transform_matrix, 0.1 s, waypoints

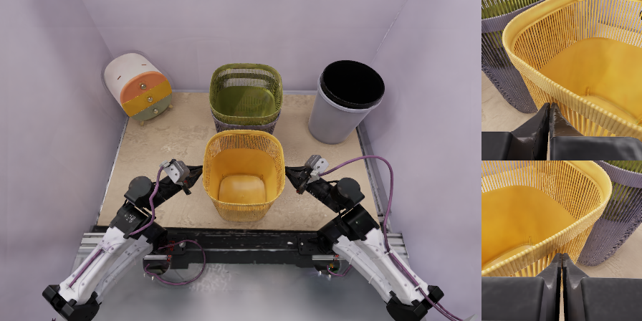R 185 -132 263, 66 75 0, 75 -66 11, 0. L 188 126 263, 64 -77 1, -76 -64 -11, 0. Camera -163 13 952, 48 -1 -88, 0 -100 1
right matrix: -0.080 0.747 0.660 0.185 0.073 -0.656 0.751 -0.132 0.994 0.108 -0.003 0.263; gripper: 0.000
left matrix: -0.090 -0.760 0.644 0.188 -0.062 -0.641 -0.765 0.126 0.994 -0.109 0.011 0.263; gripper: 0.000

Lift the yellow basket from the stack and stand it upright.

right matrix: -0.163 0.772 0.615 0.179 0.011 -0.622 0.783 -0.125 0.986 0.135 0.093 0.295
left matrix: -0.165 -0.779 0.604 0.184 -0.008 -0.612 -0.791 0.121 0.986 -0.135 0.094 0.295
